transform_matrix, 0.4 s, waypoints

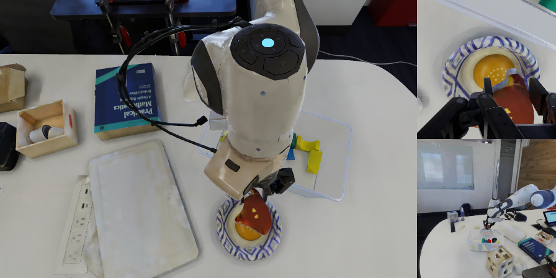R 759 299 112, 18 9 -98, -2 100 9, 43. Camera 868 215 598, -45 -2 -89, 0 100 -2
matrix: -0.984 -0.020 0.179 0.759 -0.004 0.996 0.090 0.299 -0.180 0.088 -0.980 0.112; gripper: 0.043

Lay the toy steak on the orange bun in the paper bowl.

matrix: -0.980 -0.038 0.196 0.765 -0.016 0.993 0.113 0.299 -0.199 0.108 -0.974 0.107; gripper: 0.004
